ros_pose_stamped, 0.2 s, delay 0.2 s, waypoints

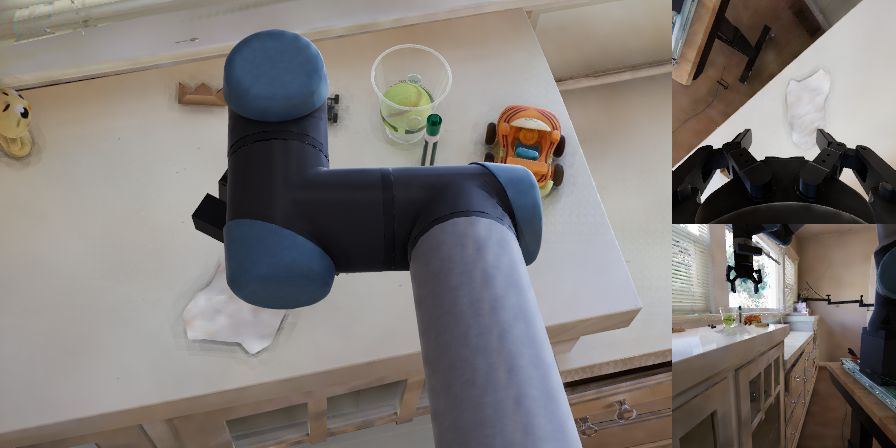R 529 -147 168, -1 0 -100, 86 50 -1, 85. Camera 162 25 1004, 39 -24 -89, -52 -86 0
pose: {position: {x: 0.5288, y: -0.1469, z: 0.1677}, orientation: {x: -0.498, y: -0.867, z: 0.003, w: 0.002}}
gripper: {position: 0.0848}

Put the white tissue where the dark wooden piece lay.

pose: {position: {x: 0.5217, y: -0.1450, z: 0.1771}, orientation: {x: -0.503, y: -0.864, z: 0.002, w: 0.003}}
gripper: {position: 0.0850}
